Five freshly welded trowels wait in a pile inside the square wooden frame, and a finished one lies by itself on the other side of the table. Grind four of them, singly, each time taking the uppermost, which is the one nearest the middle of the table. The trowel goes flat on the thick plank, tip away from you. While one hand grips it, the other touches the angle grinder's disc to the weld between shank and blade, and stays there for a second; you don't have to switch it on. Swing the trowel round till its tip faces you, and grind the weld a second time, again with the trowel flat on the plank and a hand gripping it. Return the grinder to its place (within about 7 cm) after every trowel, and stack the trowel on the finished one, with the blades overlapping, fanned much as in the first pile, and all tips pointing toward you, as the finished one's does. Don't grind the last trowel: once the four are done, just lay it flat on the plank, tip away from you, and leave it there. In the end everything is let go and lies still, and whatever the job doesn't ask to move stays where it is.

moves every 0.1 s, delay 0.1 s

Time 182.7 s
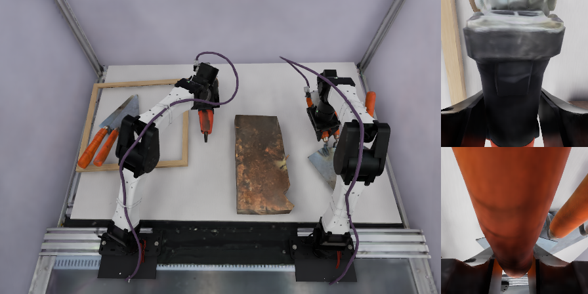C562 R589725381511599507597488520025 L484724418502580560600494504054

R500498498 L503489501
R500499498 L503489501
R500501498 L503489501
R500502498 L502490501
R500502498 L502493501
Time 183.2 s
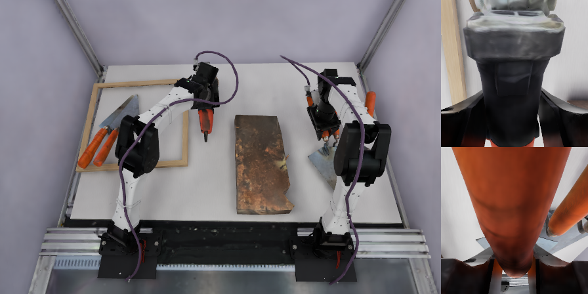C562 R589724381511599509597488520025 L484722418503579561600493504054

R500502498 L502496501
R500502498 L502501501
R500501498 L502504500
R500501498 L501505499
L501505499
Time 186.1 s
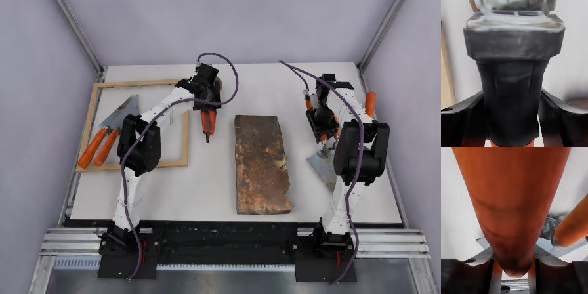C562 R589729381511599508597488520025 L487726419508581559599489502054

R501513500 L494538497493499502490
R500508500 L494536496493499502490
R500502500 L495530496494500502490
L497518495496500502490
L499506495
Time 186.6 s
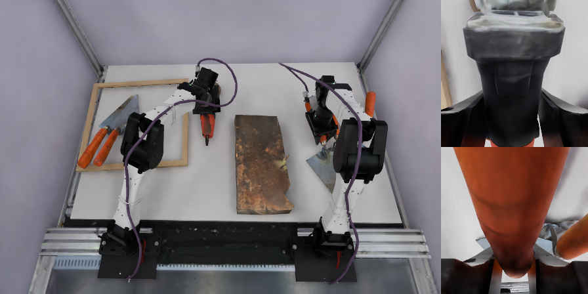C562 R590732381510599507597489519025 L485735419507584554599490503054

L501498496
L501497496
L501498496
L501498496
L500498497
L499498497
L498498497
L498498497
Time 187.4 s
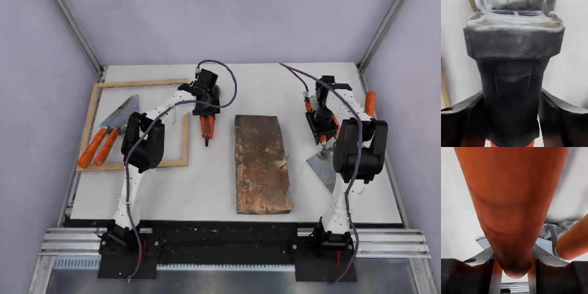C562 R590732381510599507597489519025 L485736419506584554599490503054

L498498497
L499498497
L499498497
R500501500500500500514 L499498497499500500527
R500501500500500500512 L499498497499500501527
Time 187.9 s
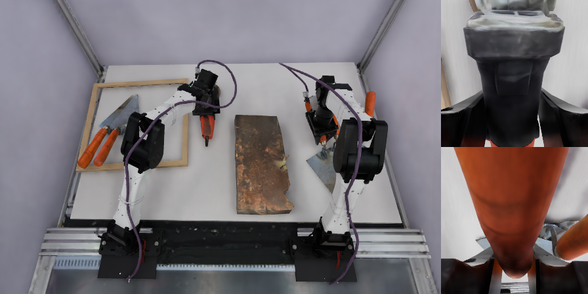C562 R590732381510599507597489519025 L485736419507584555599490503055

R500500500500500500511 L499498498499500501525
L495520488492500504500
L492551479484501507500
R499499501 L490567474480501509500
R499500501 L491566474481501508500
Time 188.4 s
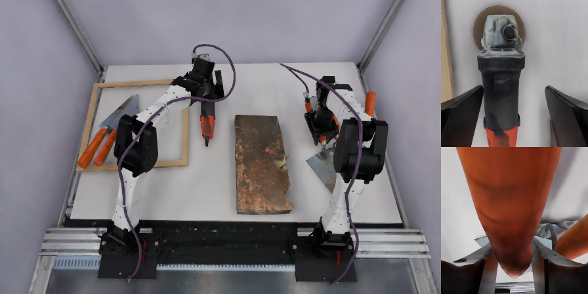C562 R590732380510599506598489519037 L487719425511573568599483502080

R498488501 L491550474483501508508
R498476501 L492526474487501507508
R498462502 L495496477493502505506
R498451504 L498473482499502504500
R498446502507500501500 L499457484502502503500
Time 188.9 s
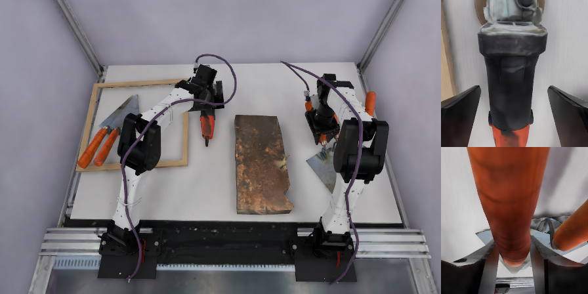C562 R590728381510599505598489519037 L485729419507581558599490503087

R498445496510500503500 L497443486505501502500
R499445490517499505500 L492436487507501502500
R498442490523498507500 L487435488508501502500
R500447488527498508500 L478442486508501503500
R501454493529498508500 L471450484508502504500
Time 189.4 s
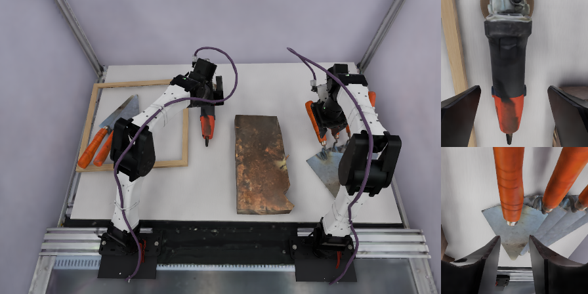C562 R590712377506598517598491519037 L485713415507579561600490501087

R501463497530498509540 L460466481506502505500
R501467499531497509540 L455478481505502505500
R502469500532497509540 L449487487506501504463
R503468501533497508513 L448490491507501503463
R503466503534496508509 L451490492507502502473
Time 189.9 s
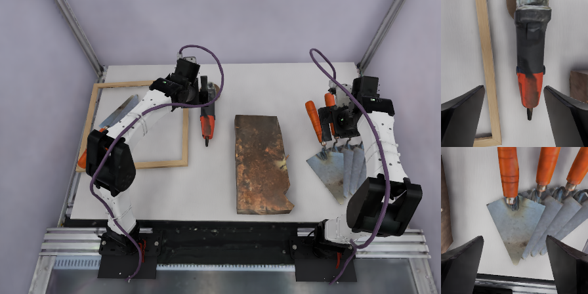C562 R592702369497590544599496515083 L472704406504576565600494500065

R503465503535496508500 L455488492508503501500
R502467504533496507500 L457487492509504500500
R501468505531495506500 L457488492509504500500
R498472510523495504500 L457489492508504500500
R497478513517495502500 L458490492508504501500
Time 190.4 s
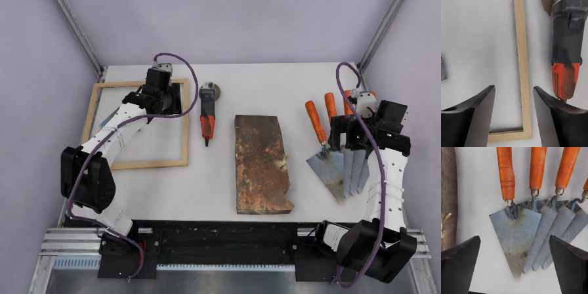C562 R595695364491571569599501513088 L453703400503572569600496500050

R496483514512495500500 L458491491508505501500
R497487511509496500500 L458493490507505501500
R497488509508496499500 L458492490507506501500
R497488508507497499500 L459492490507506501500
R498490507506498499500 L460493489507506501500
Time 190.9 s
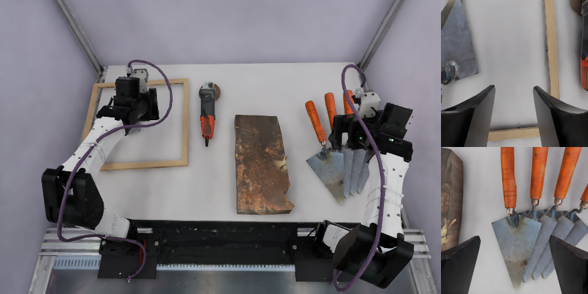C562 R595693366487566574599501515088 L435701396502568574600497500050

R499492505505499499500 L461494488507506501500
R500495502503499500500 L461495489507507502500
R500498501 L461495489507507502500
L462495489507507502500
L464495489507507501500
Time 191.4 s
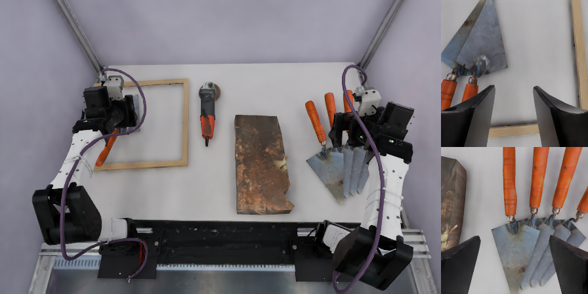C562 R594690368486561578598500518088 L418700390501563577600498500050

L477496492506508501500
L481496494506508501500
L485497495505508501500
L483497494505507501500
L484497494504505501500
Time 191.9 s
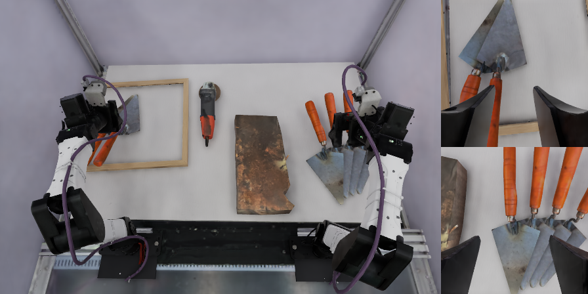C562 R594690368486561578598500518088 L406700386503560580600498498050

L488497495504506501500
L491497496504506501500
L492497496504505501500
L493498496503504500500
L493498497503504500500
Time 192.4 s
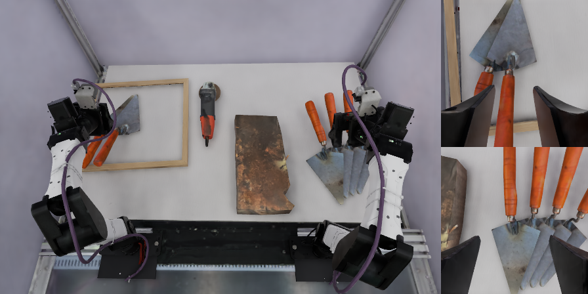C562 R594690368486562577598500518088 L401699385504558581600499496050

L493498497503504500500
L494498497503504501500
L497498498503504501500
L499499499502504500500
L500499499502504500500
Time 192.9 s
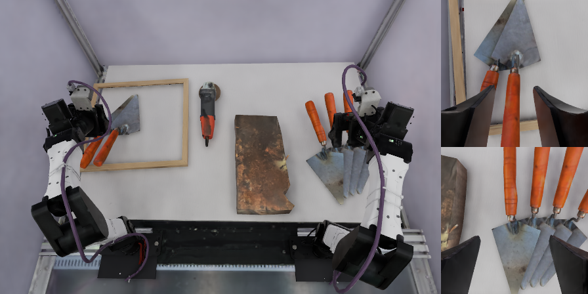C562 R594691367486562577598500518088 L398699384504557582600499495050

L500499499502503500500
L500499499502503500500
L500499499502503500500
hold
hold
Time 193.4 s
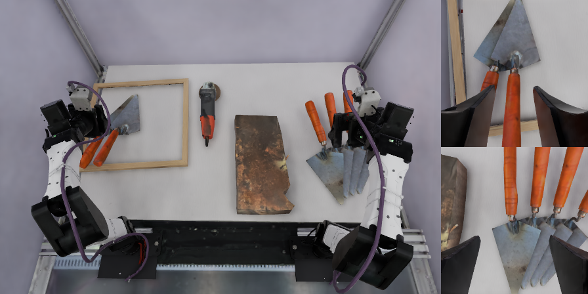C562 R594691367486562577598501518088 L398699384506556582600499494050

hold
hold
hold
hold
hold
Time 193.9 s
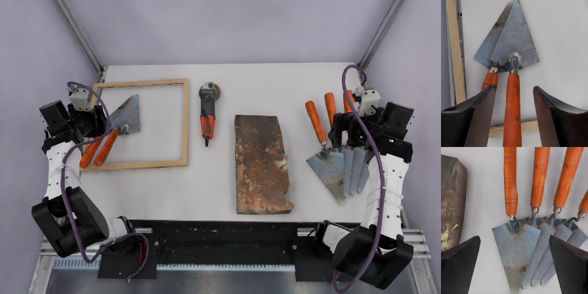C562 R594691367486562577598501518088 L398698384507555583600499492050

hold
L500511501494500503495
L500521502488501506495
L501533504482502509500
L501541505477502511500
L500542506476502513500
L497540505477501515500
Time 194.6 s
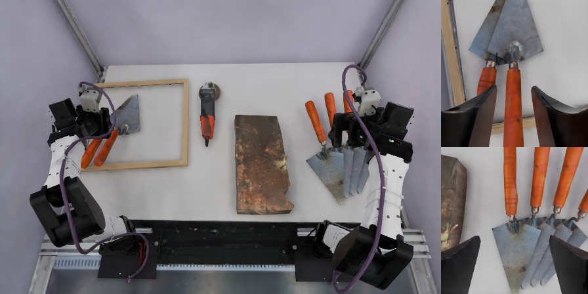C562 R594690367486562577598500518088 L399708384506567574599504489046

L494538503482500513500
L494535501487500510500
L493528500491499507500
L495524501494499505500
L498525501496500504500
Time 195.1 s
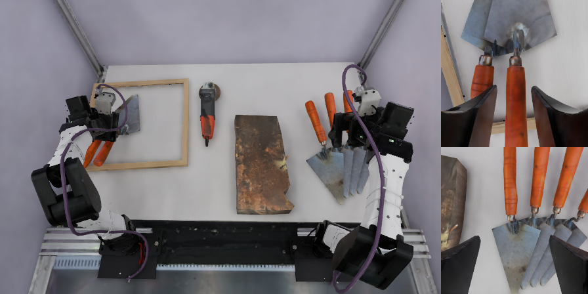C562 R594690367486562577598500518088 L398719385499578562598513486046

L500526500496500502500
L501522500496500502500
L501518502497500502500
L501517502497500502500
L501519501497500501500
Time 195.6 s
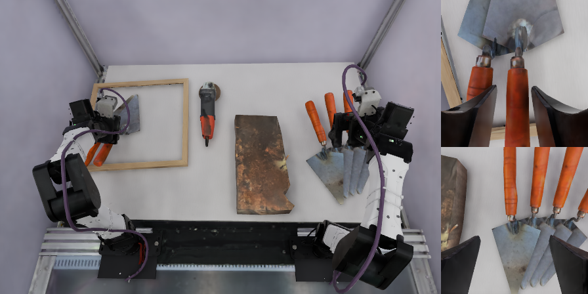C562 R594690367486562577598500518088 L397724385497579562598514486046

L502521500496500501500
L502521499496500501500
L502517500496500501500
L502513500497500501500
L502511500497500501500
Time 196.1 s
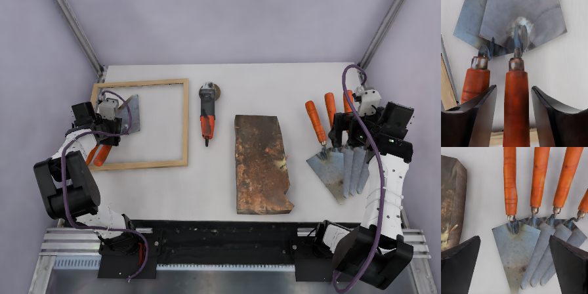C562 R594690367486562577598500518088 L397727385497579562598514486046

L502510499497500501500
L502511499496500501500
L502511499496500501500
L502510499496500501500
L502506499
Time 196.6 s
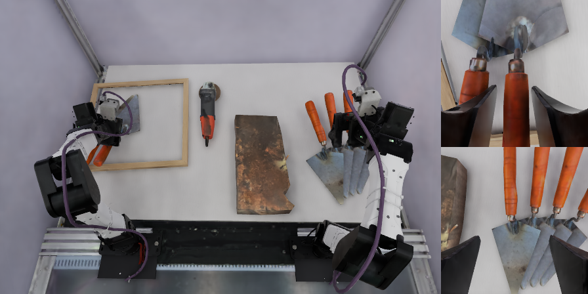C562 R594690367486562577598500518088 L397729385497580561598514486046

hold
hold
hold
hold
hold
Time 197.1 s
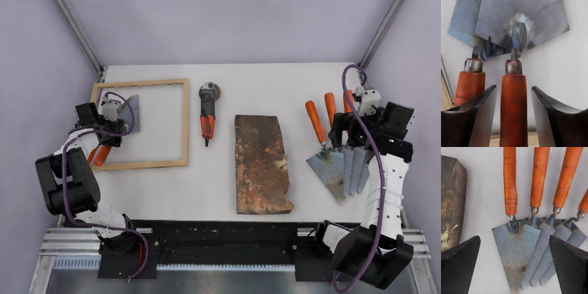C562 R594690367486562577598500518088 L397730385496580559598515486046

L501499500500500499460
L501499500500500500460
L501499500500500500468
L500499500500500500474
L500499500500500500474
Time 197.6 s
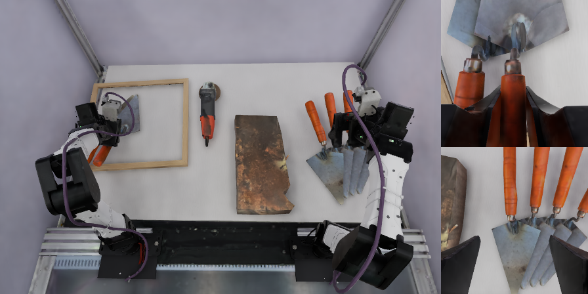C562 R594690367486562577598500518088 L397730385496581559598515486027

L500499500500500500474
L501486501
L503473502
L506459502501500500490
L508447504503501500490
L514440505508501499490
L517433509514501500490
L522432509517500500490
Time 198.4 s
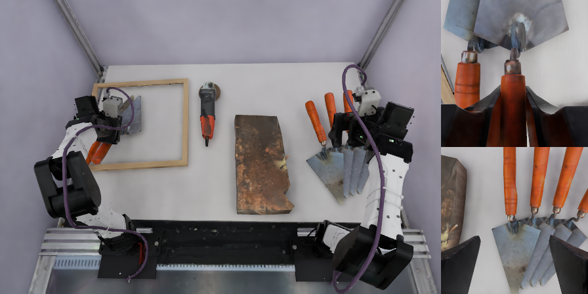C562 R594690367486562577598500518088 L401723383498584554598513483027

L526433509518500499490
L530441506517499499490
L533447503517499499490
L535456498515498499490
L537464493514497499490
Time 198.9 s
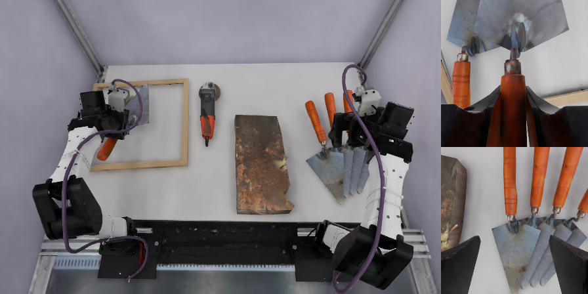C562 R594690367486562577598500518088 L414708381501578562597515480027

L537476488511496499490
L536484485508496498490
L534487485507495498490
L534487486508494498490
L533486486509494498490
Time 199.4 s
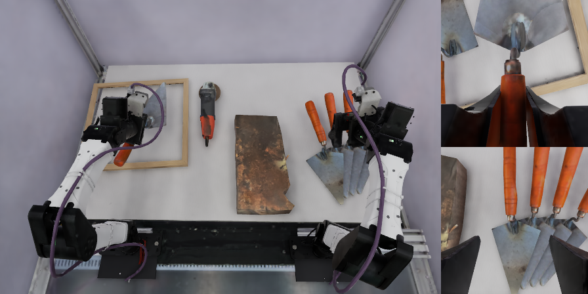C562 R594690367486562577598500518088 L431704374503576565596515477027

L534485486509494498490
L533485487509493498490
L533486488509492498490
L533487488509492498490
L531488488509491497490
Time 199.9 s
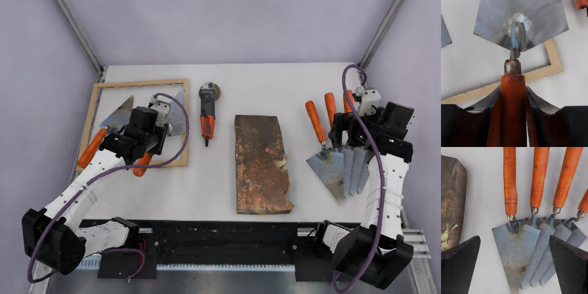C562 R594690367486562577598500518088 L448703366505575566595517474027

L531488488509491497490
L531487489509490497490
L532487490509490497490
L533487492509490497490
L535484495510490496490
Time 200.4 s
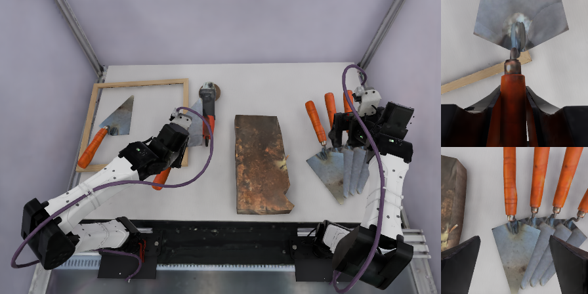C562 R594690367486562577598500518088 L463705355504575566594519472027

L537479496511490495490
R500501498497494498473 L539478497511490494490
R501501495493488497473 L539478496511490494490
R501502493490481495480 L538481495510490494490
R498505489487477495500 L537482494510490495490
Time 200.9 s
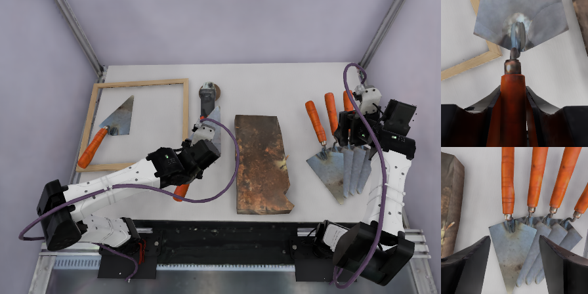C562 R596690368485564575598497521062 L479705347505574567594519472027

R494508485486473495500 L537482494510490495490
R491510482485472495500 L537482494510490495490
R491509481486471494500 L537482494510491496490
R490509480486471494500 L537483494510491496490
R491508479486471493500 L537483494510492496490
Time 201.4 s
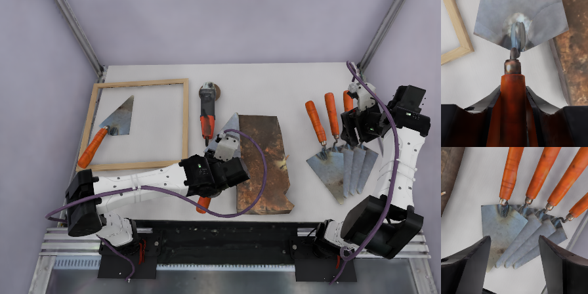C562 R599690367475577559588492547061 L496705339505574567595519473027

R491508479487471492500 L536484494510492496490
R493508479487472491500 L535484494511493497490
R494509478487472490500 L535483494511493497490
R494508479487472489500 L535483493511494498490
R495508479488472488500 L535484493510494498490
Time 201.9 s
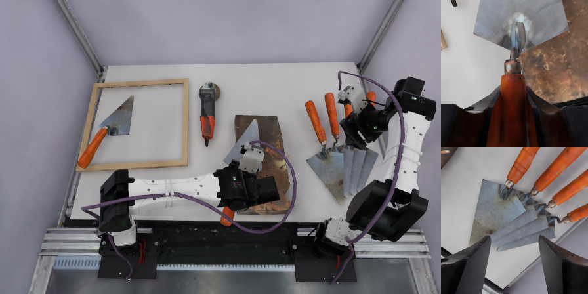C562 R600691364470586542568488572061 L513705331505573568595518474027

R496508478489473487500 L534485494510494498490
R497507479489473486500 L533487494510494499490
R497506482491480490500 L519487501510495499490
R498505483492480490500 L512495504508495500490
R499506483493481490500 L506500507506495501490
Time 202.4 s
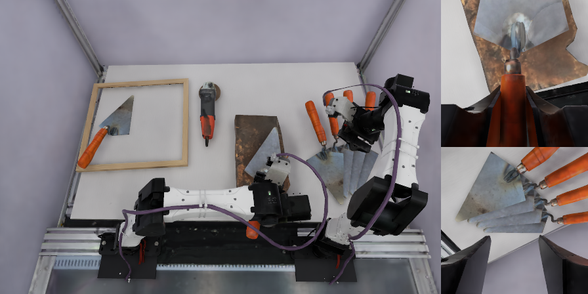C562 R600692360476593528542484589061 L528706323505573569595517475027

R497505484493483492500 L506498509506495500490
R496505484493483492500 L506503510504495499490
R496505483494484493500 L500504510502495500490
R495505483494486494500 L499502510501496499490
R494505483494491496500 L499503509499496499490
